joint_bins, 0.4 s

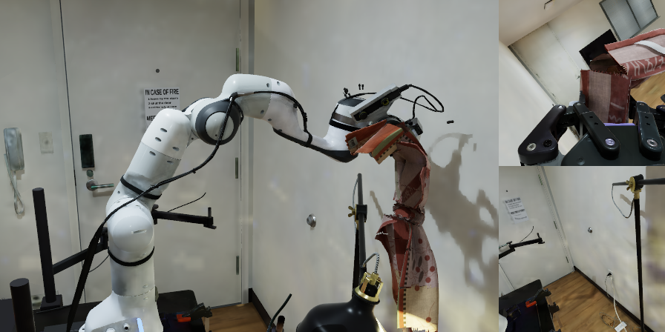R joints 2 28 -3 -76 -84 69 -43, 594 -277 607, -38 -93 2, -77 30 -56, 54. Camera -24 -1216 850, 26 93 -26, 96 -27 0

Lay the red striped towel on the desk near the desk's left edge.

135 106 124 126 102 144 77 39
